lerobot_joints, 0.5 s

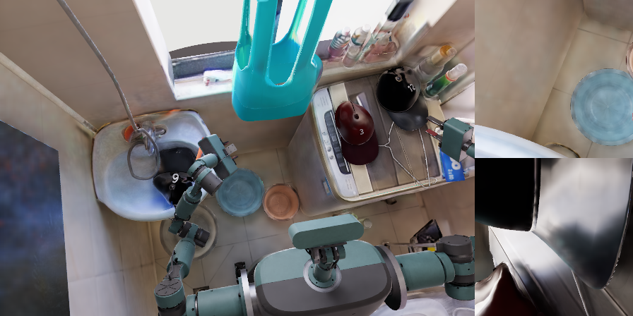R joints 136 -46 97 105 61 -69 -107, 449 -579 955, 77 30 -56, -50 -26 -82, 60. L joints -147 -97 127 -117 -18 109 19, 485 166 932, 37 -42 -83, -90 -38 -20, 54. Camera 158 193 2127, 24 -4 -97, -17 -99 0
{"right_j1.pos": 136.4, "right_j2.pos": -46.5, "right_j3.pos": 96.6, "right_j4.pos": 104.7, "right_j5.pos": 60.8, "right_j6.pos": -68.8, "right_j7.pos": -107.4, "right_grip.pos": 69, "left_j1.pos": -147.2, "left_j2.pos": -96.7, "left_j3.pos": 126.8, "left_j4.pos": -117.5, "left_j5.pos": -18.3, "left_j6.pos": 109.1, "left_j7.pos": 19.4, "left_grip.pos": 63}

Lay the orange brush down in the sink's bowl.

{"right_j1.pos": 136.4, "right_j2.pos": -46.5, "right_j3.pos": 96.6, "right_j4.pos": 104.7, "right_j5.pos": 60.8, "right_j6.pos": -68.8, "right_j7.pos": -107.4, "right_grip.pos": 70, "left_j1.pos": -150.2, "left_j2.pos": -92.8, "left_j3.pos": 118.6, "left_j4.pos": -97.4, "left_j5.pos": -14.3, "left_j6.pos": 112.7, "left_j7.pos": -4.1, "left_grip.pos": 64}
